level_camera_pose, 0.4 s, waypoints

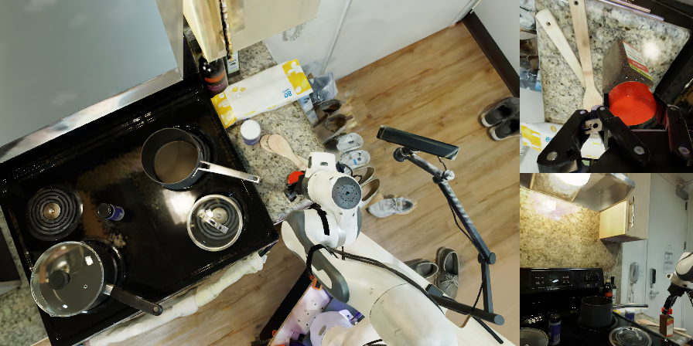R 113 1093 198, -21 94 26, -75 1 -66, 57. Camera 1223, 0 98 20, 100 0 0
R528773300479594526425501434057

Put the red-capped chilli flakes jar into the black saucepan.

R529744300478594526424500435017
